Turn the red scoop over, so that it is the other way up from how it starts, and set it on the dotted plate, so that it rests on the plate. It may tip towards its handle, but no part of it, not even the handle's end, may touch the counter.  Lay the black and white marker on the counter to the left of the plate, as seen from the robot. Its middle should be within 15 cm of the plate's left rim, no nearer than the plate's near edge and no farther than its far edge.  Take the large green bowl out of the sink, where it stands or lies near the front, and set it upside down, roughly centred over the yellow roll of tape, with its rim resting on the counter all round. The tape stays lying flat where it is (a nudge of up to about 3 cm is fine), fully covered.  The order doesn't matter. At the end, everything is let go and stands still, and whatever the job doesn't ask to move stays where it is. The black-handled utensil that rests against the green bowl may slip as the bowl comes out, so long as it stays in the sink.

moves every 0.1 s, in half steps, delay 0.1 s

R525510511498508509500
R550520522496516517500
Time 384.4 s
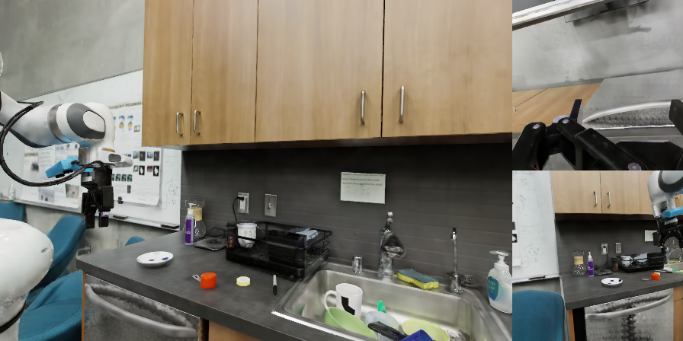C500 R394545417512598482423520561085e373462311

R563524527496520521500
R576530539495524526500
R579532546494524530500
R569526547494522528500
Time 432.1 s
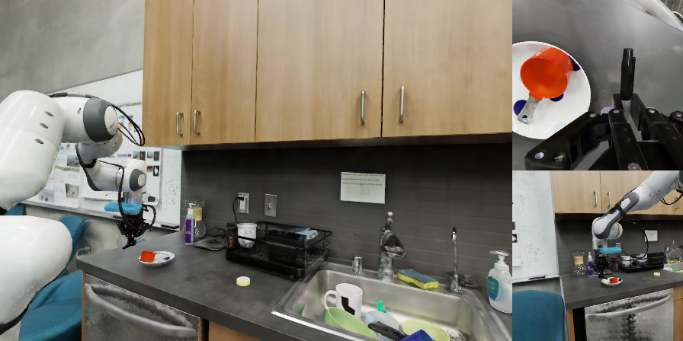C500 R372583510497600499401497511012e386474399

R491538514502502491490
R499530513505502493490
R502526510505504493490
R504520507505504493490
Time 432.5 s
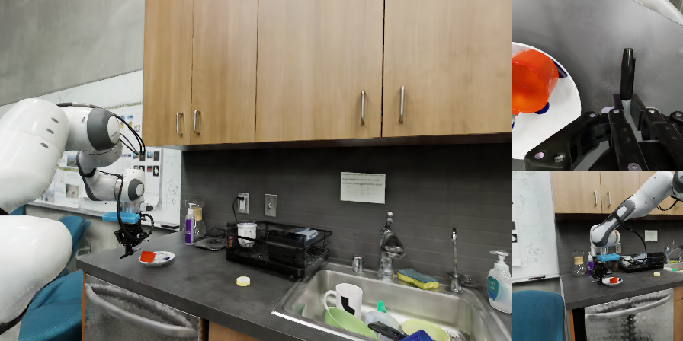C500 R370592511497600498401497511012e385478403

R504514507505504493490
R503504505505502493490
R503500505505502493490
R503496505505502493490
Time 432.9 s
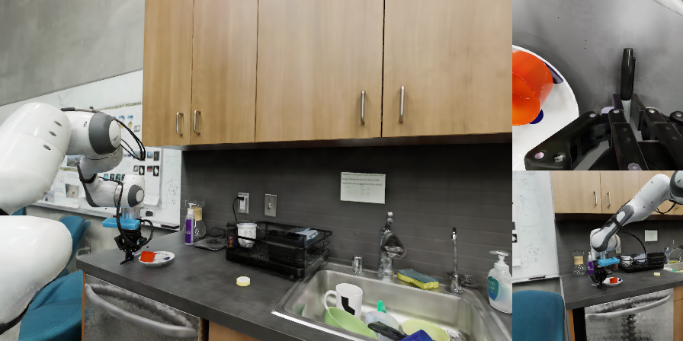C500 R370597511497600497401497511012e385480405

R503496505505502493490
R503502503505502493490
R503504503505502493490
R502504502505502493490
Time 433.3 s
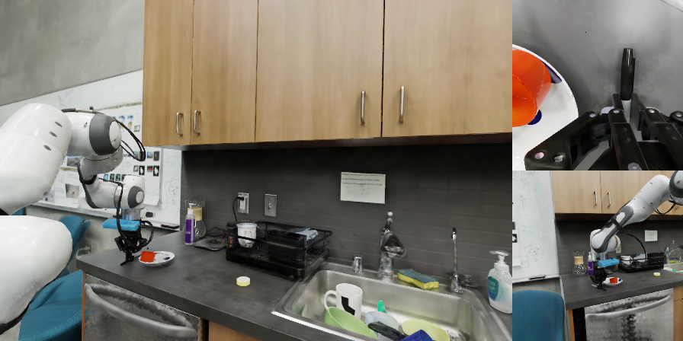C500 R370598512497600498401497511012e385481406

R502504502503502493490
R504504501503502493490
R504504501503502493490
R504504501503502493490
R504504501503502493490
R504504501503502493490
R504504501503502493490
R504502501503502493517
R504502501503502493517
R504502501503502493517
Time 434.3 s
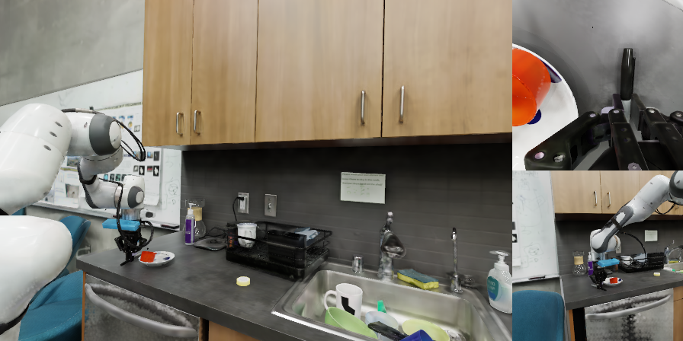C500 R370598512497600498401497511016e385481406

R506502501503502493509
R512454497503510493500
R517406494501518494500
R541368483499532496500
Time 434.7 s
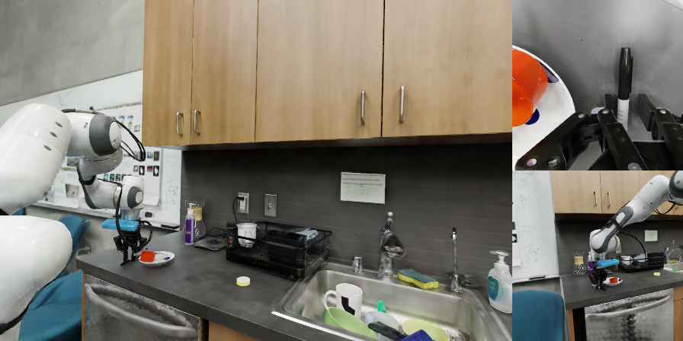C500 R369598512498600499401498513029e385480405

R564340466497544497500
R559364461497536497500
R567392449496534499500
R569424438496534499500
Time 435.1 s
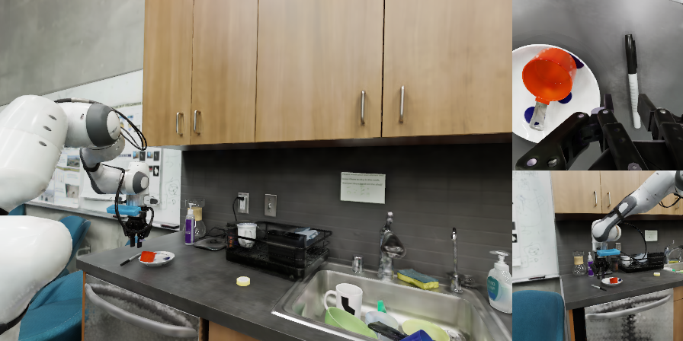C500 R377582513499600500404499530029e387475401

R575442431494536499500
R560454436494528501500
R561452432494530501500
R565452429495532503500
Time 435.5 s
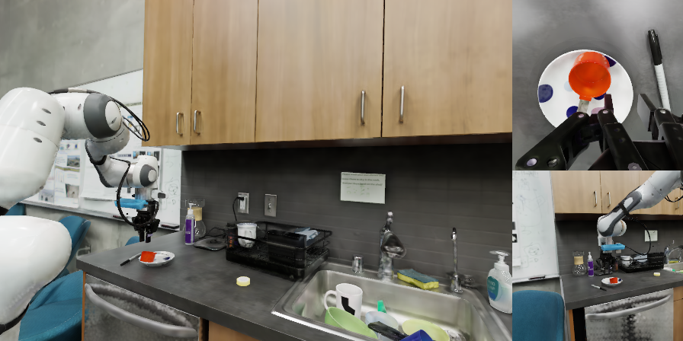C500 R387577509499600499410500543029e390471396

R572450425495536503500
R557452433497530505500
R559452430497530505500
R560452428497532505500
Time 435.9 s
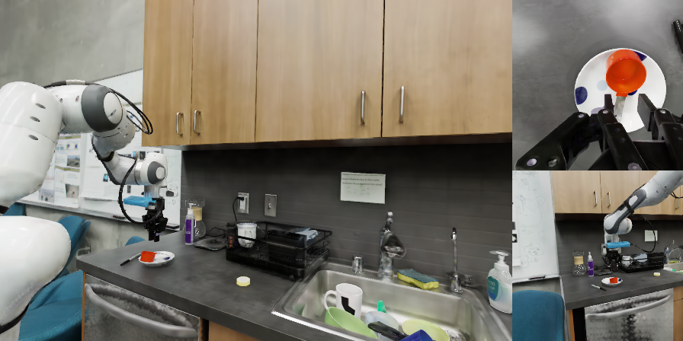C500 R398574504499600498417501556029e393468393

R568452424497536505500
R553456431497530505500
R557456431497530505500
R559458430497532505500
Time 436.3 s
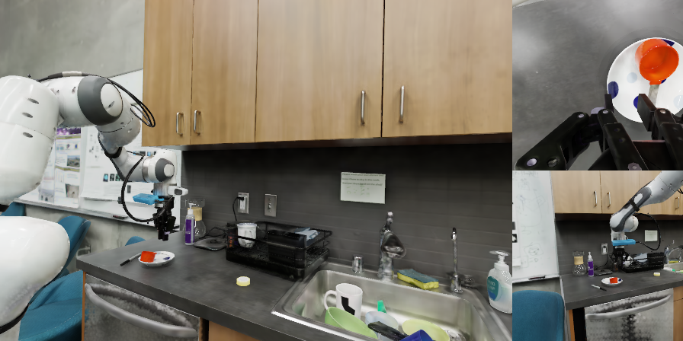C500 R410572499499600497426501567029e396465388

R566460427495536507500
R551462434497530507500
R553464433497530507500
R553466433497532505500
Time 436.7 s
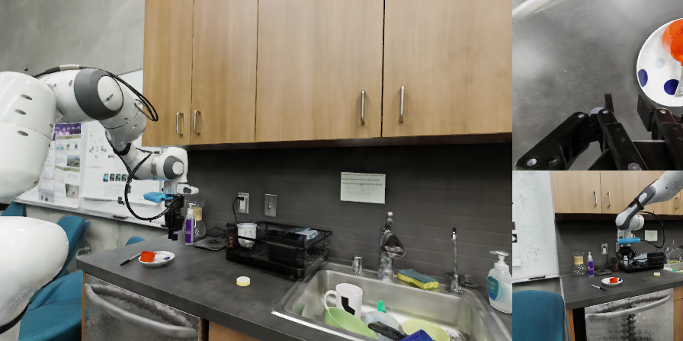C500 R421570494498600496436501577029e398464385

R561468430497536505500
R546470437497530507500
R550470436497530507500
R554472435497532507500
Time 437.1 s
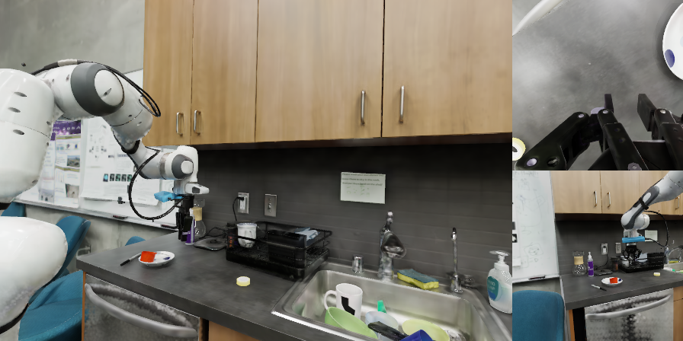C500 R432569488497600496448502585029e401462383

R561472432497536507500
R546474439497530507500
R548474439497530507500
R548474439499532506500
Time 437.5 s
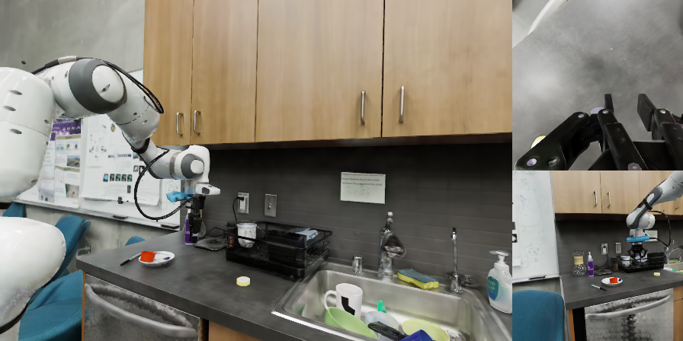C500 R443569483496600495461503592029e403462381

R556474435499536506500
R543474442499530506500
R545474441500530508500
R547474443500532508500
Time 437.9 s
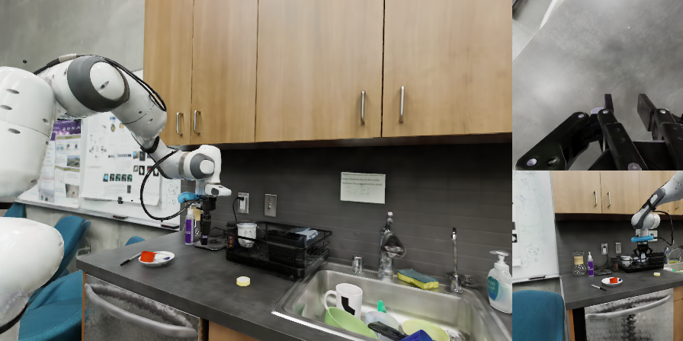C500 R454569477495600495474503597029e405462380

R556474439498536509500
R542474446499530506500
R546474449499530506500
R547474451499532506500
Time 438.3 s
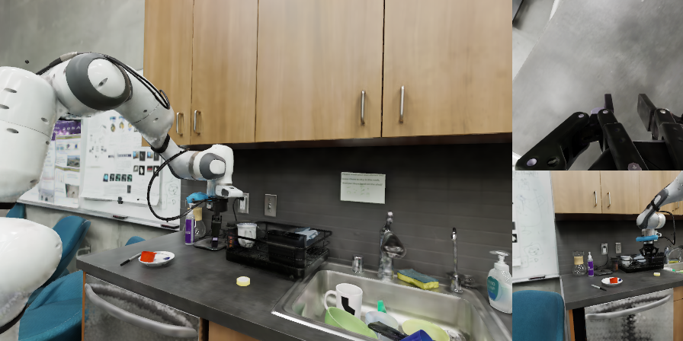C500 R465568471494600495488504599029e408462379

R557474449498536509500
R544474458500530508500
R550476459499530506500
R557478461497532507500
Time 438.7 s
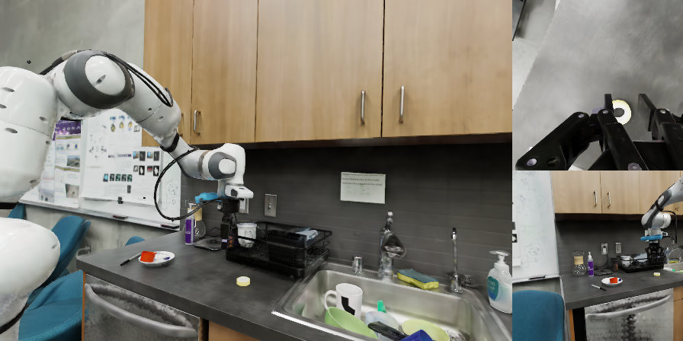C500 R475568465492600496502504600029e410462378

R565480460497536507500
R553482468497530507500
R556482467497530507500
R560482467497532507500
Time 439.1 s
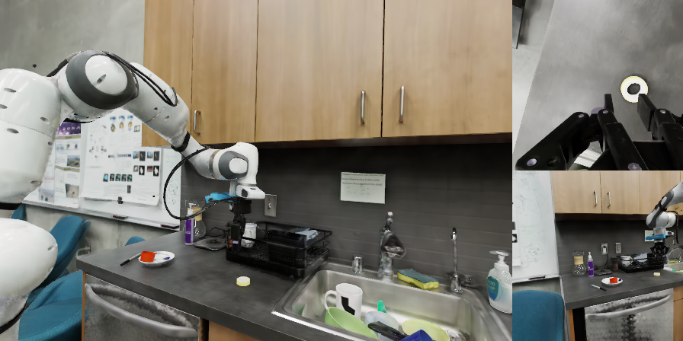C500 R485567459491600497517505599029e413463378

R568482465497536507500
R555482470497530507500
R559482469497530507500
R561484469497532507500
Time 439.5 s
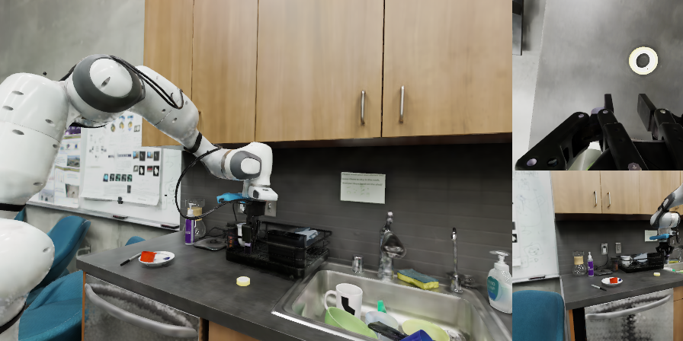C500 R496568454490599497530506595029e417464380

R571484466499536504500
R555484472499530504500
R559484471499530506500
R561486471497532507500
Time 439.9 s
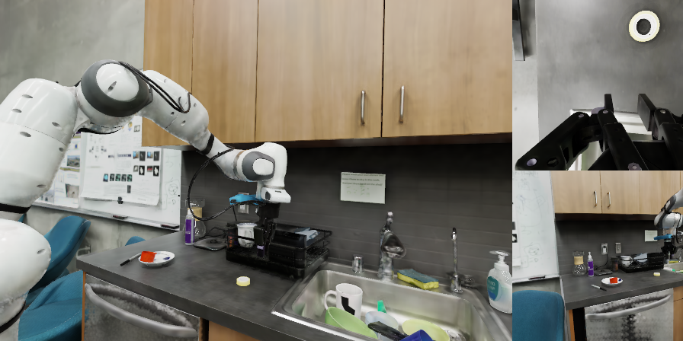C500 R507568449490599498544506590029e421467382

R571486468497536507500
R558486473499530506500
R560490473499530506500
R564492472499532506500
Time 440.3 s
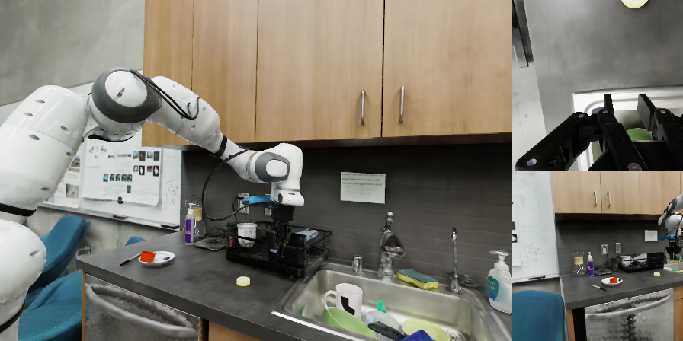C500 R517569444488599499556508582029e426471384

R571492470499536504500
R558490475499530504500
R560492475499530504500
R562492474499532506500
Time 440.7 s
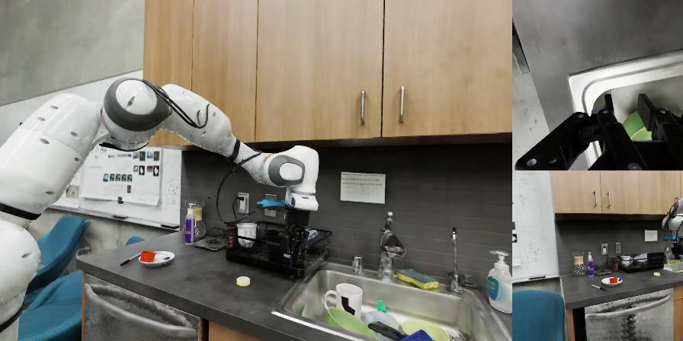C500 R528571439488599500567508573029e432475385

R572494472499536506500
R560490477499530506500
R564492476499530504500
R568492475499532504500
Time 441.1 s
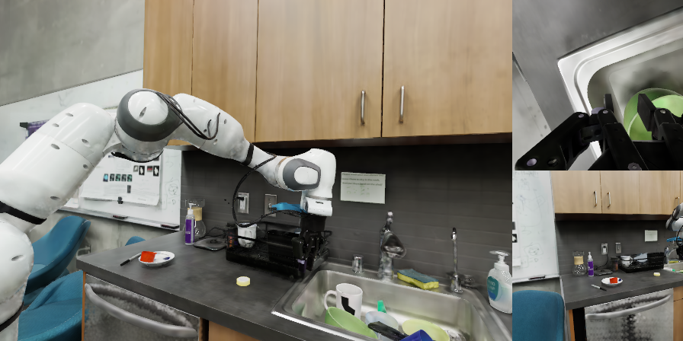C500 R538574433487599501577510563029e439481386

R573492476499534504500
R561490479499530504500
R555488482499526504500
R547486488499524504500
